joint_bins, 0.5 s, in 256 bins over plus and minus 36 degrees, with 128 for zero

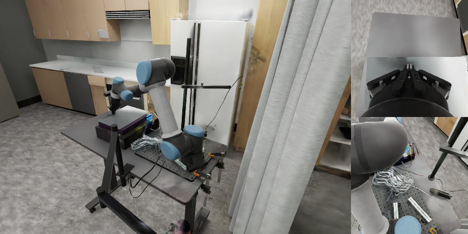R joints -170 -63 95 -142 -84 -17, 665 279 163, 32 16 -93, 46 -89 0, 1. Camera -732 590 785, 76 -48 -44, -54 -84 0

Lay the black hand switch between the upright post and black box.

123 95 143 145 130 124 123
